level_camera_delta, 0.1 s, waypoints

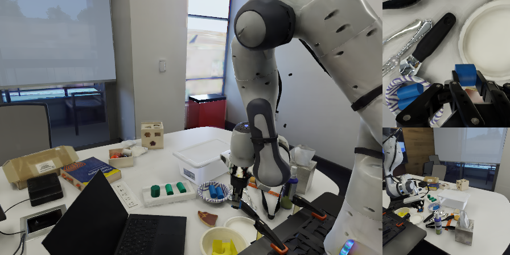R 193 576 754, 6 98 21, -30 22 -93, 29. Camera 664, 1 34 94, 100 -3 0

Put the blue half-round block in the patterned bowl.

R482488550492485501471
